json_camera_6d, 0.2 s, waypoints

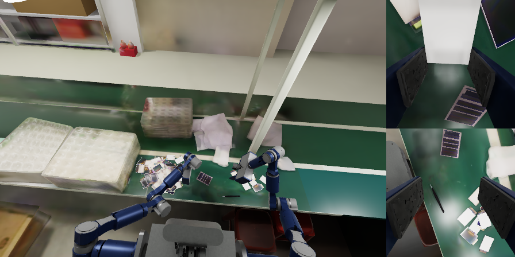R 237 264 1063, -31 44 84, 38 -75 54, 58. L -37 352 1261, -2 65 76, 14 -75 64, 43. Camera 1227, 3 -65 -76
{"right": {"position": [0.237, 0.264, 1.063], "rotation": [-0.871, -0.486, -0.069, 0.379, -0.755, 0.535], "gripper": 0.058}, "left": {"position": [-0.037, 0.352, 1.261], "rotation": [-0.990, -0.121, 0.075, 0.140, -0.753, 0.643], "gripper": 0.043}}

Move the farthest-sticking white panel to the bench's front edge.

{"right": {"position": [0.237, 0.264, 1.063], "rotation": [-0.869, -0.490, -0.071, 0.385, -0.758, 0.526], "gripper": 0.057}, "left": {"position": [-0.038, 0.355, 1.261], "rotation": [-0.983, -0.153, 0.100, 0.181, -0.742, 0.646], "gripper": 0.032}}
